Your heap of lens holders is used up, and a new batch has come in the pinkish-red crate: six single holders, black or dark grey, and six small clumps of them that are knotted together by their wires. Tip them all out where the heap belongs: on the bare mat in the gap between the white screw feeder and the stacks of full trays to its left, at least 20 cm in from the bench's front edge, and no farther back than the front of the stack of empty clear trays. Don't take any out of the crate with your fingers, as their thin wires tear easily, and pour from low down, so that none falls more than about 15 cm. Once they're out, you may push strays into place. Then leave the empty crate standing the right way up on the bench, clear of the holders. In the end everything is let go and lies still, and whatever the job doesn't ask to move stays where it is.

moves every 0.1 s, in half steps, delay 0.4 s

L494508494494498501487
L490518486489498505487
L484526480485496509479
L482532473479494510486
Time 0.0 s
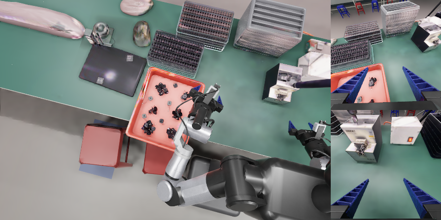C581 R685773279506561579600501491104e669726160 L557739313539558572587504450103e510712204

L480538468476494511479
L480540465475494512485
L479544460474494514479
L479544460473492516486
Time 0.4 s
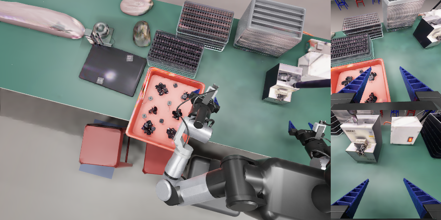C581 R685773279506561579600501491104e669726160 L553744309534568566588502453079e508711205

L478544457473490516479
L481542456475492517485
L489526473486496510492
L494520477489496509500
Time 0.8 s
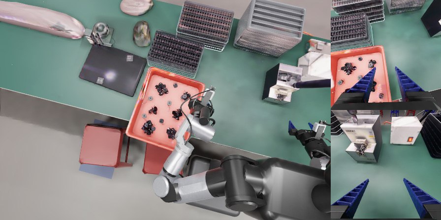C581 R685773279506561579600501491104e669726160 L548754301522582552591502458053e506709209

L488526471485494512500
L493522474486496510500
L493518478490496508500
L493518481493496507500
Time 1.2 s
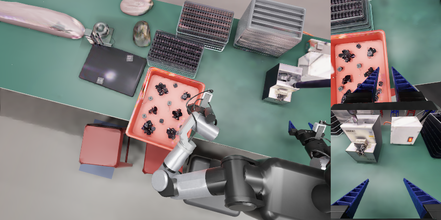C581 R685773279506561579600501491104e669726160 L545760294513589543593505462038e504708213

L494516484493496507500e489486517
L497512486494496506500e484482521
L497508491495498504500
L499506494495500504500
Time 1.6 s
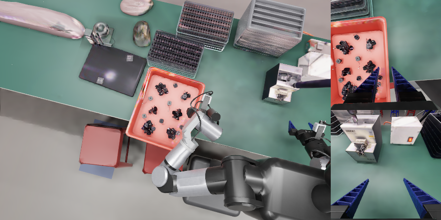C581 R685773279506561579600501491104e669726160 L543764289505593535593508465038e504708215

L496506495497498505500
L497508493498498503500e488484514
L498508492496498502500e487480516
L497508491495498504500
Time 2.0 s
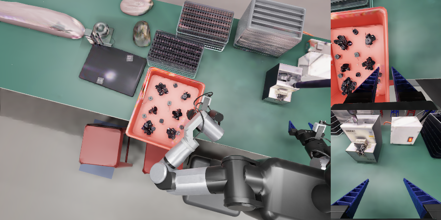C581 R685773279506561579600501491104e669726160 L542767286501595531594510467038e502706218

L498506496
hold
Le493490507
Le493490507
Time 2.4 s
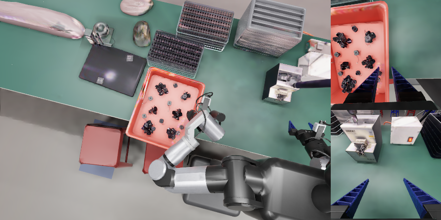C581 R685773279506561579600501491104e669726160 L542768285498596528594511469038e501704220

hold
hold
hold
L497528498
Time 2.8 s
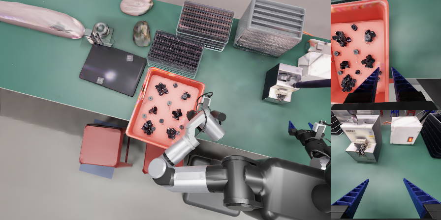C581 R685773279506561579600501491104e669726160 L542768285497596528594512469038e501704221

L492556497499502502500
L490572493
L491572499
L495548497
L497536498
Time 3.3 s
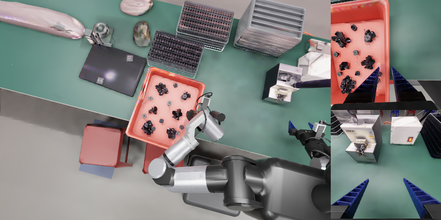C581 R685773279506561579600501491104e669726160 L541772286497596529594512468038e501704221

L496536502
L496530499
L497518501
L499508502503500499462
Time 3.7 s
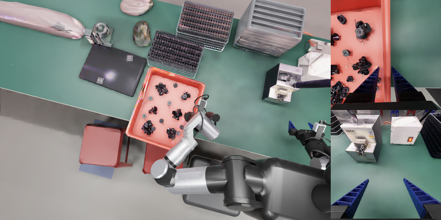C581 R685773279506561579600501491104e669726160 L540785285497596528594513468038e503708218

L501502503503500499462
L500500500500500500476
L500500500500500500489
L500500500500500500489
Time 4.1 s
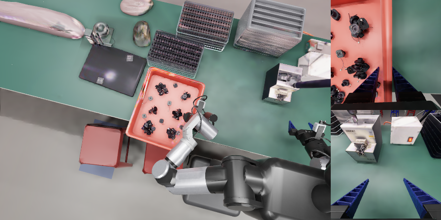C581 R685773279506561579600501491104e669726160 L539789285497596528594513468031e504709217

L500500500500500500489
L503492499
L504486498497500501490
L507470493494500498490
L510456492494500498490
L510446492494502498490
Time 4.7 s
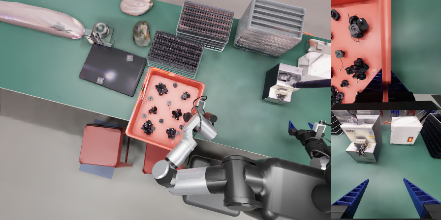C581 R685773279506561579600501491104e669726160 L539789285497596528594512468012e504709217

L509440497494502498490
L505450503496500499490
L503464507497502501490
L500480507
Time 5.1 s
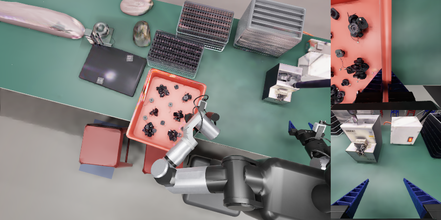C581 R685773279506561579600501491104e669726160 L541783282498597522594509468012e503707219

L497490508
L497494505
L497494505
L496496507
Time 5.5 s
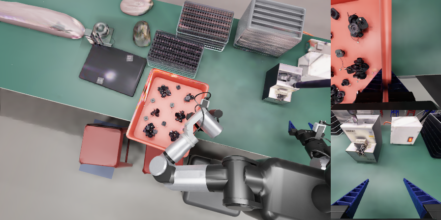C581 R685773279506561579600501491104e669726160 L543775280500598517594506467012e501705223

L496496507
L497496505
L498498503
hold
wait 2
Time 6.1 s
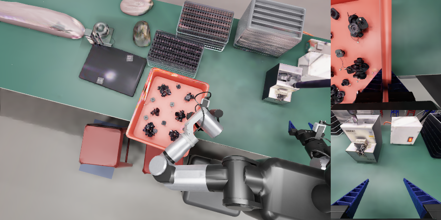C581 R685773279506561579600501491104e669726160 L543775281499598518594507467012e501705223

L505492492498498499490
L508484484496496499490
L514474478490496501490
L519468482488496500490e486470546
L527462484488498500490e483462558
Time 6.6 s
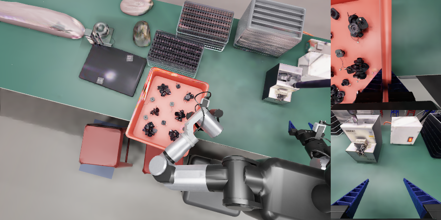C581 R685773279506561579600501491104e669726160 L543774281499598518594507467012e501704224

L529460481486500500490
L538458479485502497490
L540454479487504498490e504472567
L547452476487506498490e505464573
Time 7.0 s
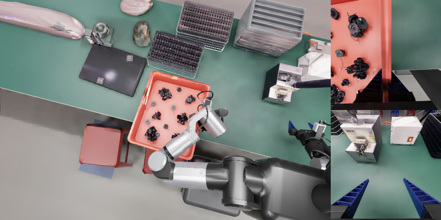C581 R685773279506561579600501491104e669726160 L546768276499600510595504470012e500701231

L547454476487508498490
L553456470486508496490
L556456470487510494490e520478561
L557460468491512492490e518468560
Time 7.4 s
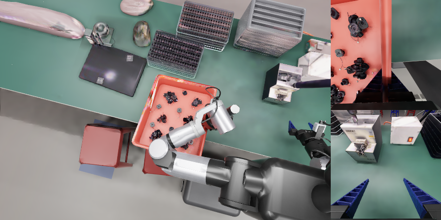C581 R685773279506561579600501491104e669726160 L555758271500600499595499468012e501698244

L551466469494512494490
L536480474493510496490
L536478474494512494490e516478534
L544472466493514493490e519470544
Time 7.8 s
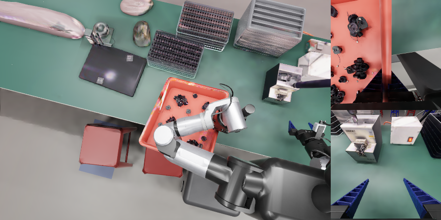C581 R685773279506561579600501491104e669726160 L566749265504599491592492463012e505694256

L531480478496510495490
L534480482494512494490
L546474478492516490490e528480538
L554470490492518487490e529470543
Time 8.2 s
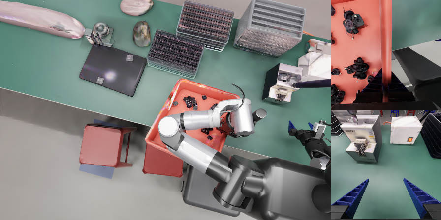C581 R685773279506561579600501491104e669726160 L575744260508599486588486455012e510691264

L549470506492518490490
L549470527492512490490
L544472543492508490490e525472528
L525482531494504494490e505460518
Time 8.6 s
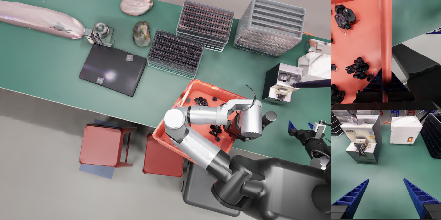C581 R685773279506561579600501491104e669726160 L584739257513597481582479447012e515688271

L522484536494500494490
L530480546493498493490
L535478552494496491490
L534478551494494491490e513470516
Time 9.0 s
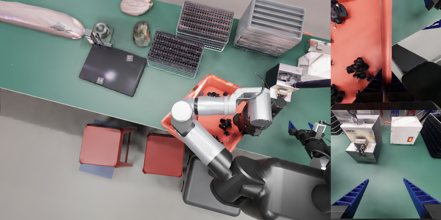C581 R685773279506561579600501491104e669726160 L592734262518596477576471441012e520685277

L536476555494490491490e512464515
L537476560495488489490
L526486534496494492490
L528488533496490492490
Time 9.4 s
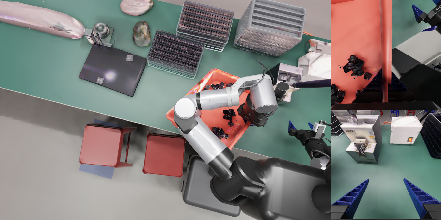C581 R685773279506561579600501491104e669726160 L599729273525593473574464443012e524681280

L537484546495486489490e515486510
L544480557496484488490e517484511
L526486536498490492490
L530490534498488489490
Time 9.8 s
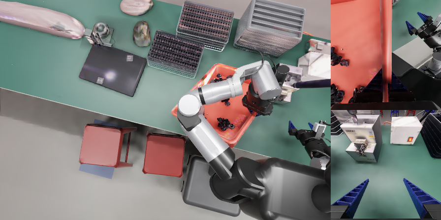C581 R685773279506561579600501491104e669726160 L604726282531591473576459449012e526678282

L539488542497482486490
L541486546497482486490
L530488531498488489490
L527490525498490489490
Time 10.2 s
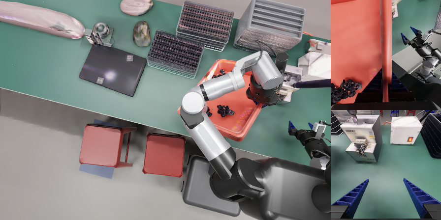C581 R685773279506561579600501491104e669726160 L610723291539589475577454456012e528676284

L523492523498490489490
L521494519499492490490
L519494515500494493490
L517494511498494492490
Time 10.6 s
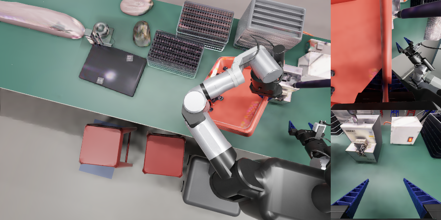C581 R685773279506561579600501491104e669726160 L617721299549585479577447464012e530677284

L515494510497494493490
L511494509499496494490
L512494508
L512494508499496494490
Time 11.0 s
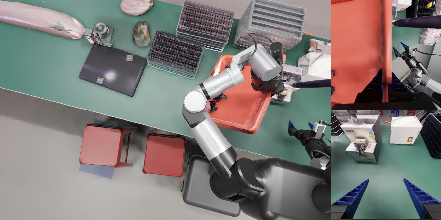C581 R685773279506561579600501491104e669726160 L620720303554582482575443467012e531678284

L510496507499496494490
L508496505
L508496503
L507496500
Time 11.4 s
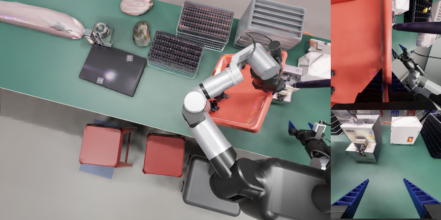C581 R685773279506561579600501491104e669726160 L622719305557580484574441470012e531679284

L506498499
L503498499
L503498499
L503498499
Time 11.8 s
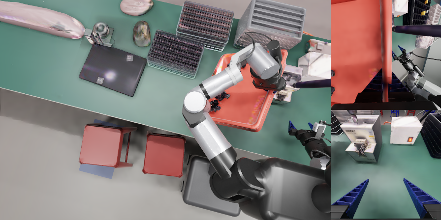C581 R685773279506561579600501491104e669726160 L623719306558580484574440470012e531679284

L503498499
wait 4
L510498507499496494490
L518496517498494492490
L524492525499490487490
L528488530500488481490
L529486536501484477490
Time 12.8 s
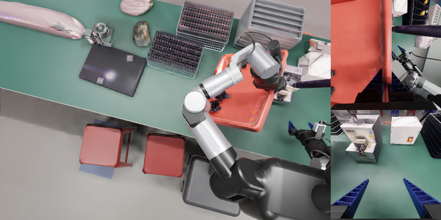C581 R685773279506561579600501491104e669726160 L624719306560579484573439471012e531680284

L529486540499482476490
L527486542499482473490
L527484542498482470490
L523484541496480469490
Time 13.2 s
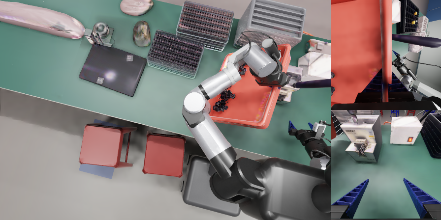C581 R685773279506561579600501491104e669726160 L629717311569571489568430477012e531683284

L519484541496480469490
L512484537496482469490
L507484533495484471490
L497484527495488471490
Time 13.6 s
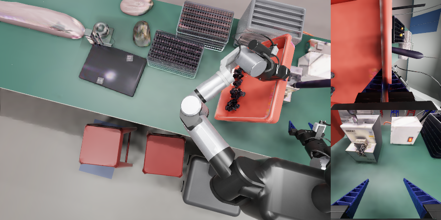C581 R685773279506561579600501491104e669726160 L636713321585553500553416487012e530690281

L490484522495492471490
L482484520495494471490
L476484518494494472490
L467486514494496472490
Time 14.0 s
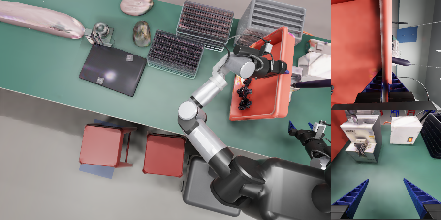C581 R685773279506561579600501491104e669726160 L637711327593536508537407493012e529697277

L460488510494498472490e509542472
L453488510493498474490
L447486511495498475490
L443488510497496476490
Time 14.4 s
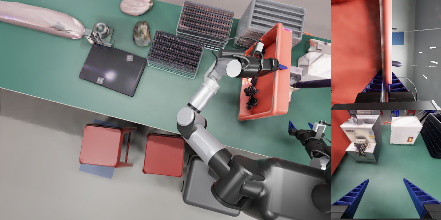C581 R685773279506561579600501491104e669726160 L633708331598517511518402497012e529705272

L440490508495496475490
L438492507495498475490
L438494507497498476490
L440496508497496479490
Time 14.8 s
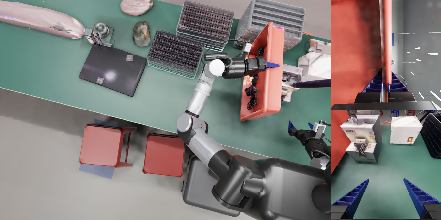C581 R685773279506561579600501491104e669726160 L623706333599500512500400500012e530712267

L441496506497496479490
L442500505497496479490
L447502504496496481490
L468502501498498489490
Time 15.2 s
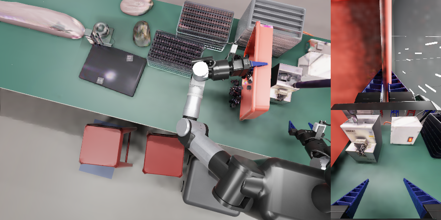C581 R685773279506561579600501491104e669726160 L609705335597482515481402502012e531715263

L474500500499500490490
L472498498499500487490
L473498501498498489490
L477498499499498490490
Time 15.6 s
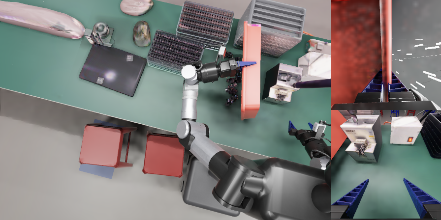C581 R685773279506561579600501491104e669726160 L600705336594472518471404503012e531716262

L481498497498500492490
L485500497500500493490
L489498498502500494490
L493496500
